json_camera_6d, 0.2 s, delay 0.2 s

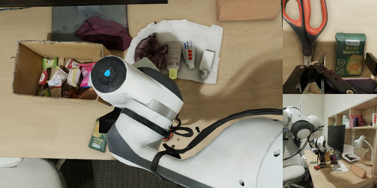R -8 24 865, 15 18 97, -98 -7 17, 73. Camera 868, -15 -17 -97
{"arm": {"position": [-0.008, 0.024, 0.865], "rotation": [-0.095, 0.982, -0.165, -0.984, -0.067, 0.166], "gripper": 0.073}}

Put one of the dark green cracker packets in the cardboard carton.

{"arm": {"position": [-0.012, 0.022, 0.880], "rotation": [-0.096, 0.983, -0.159, -0.985, -0.071, 0.156], "gripper": 0.073}}
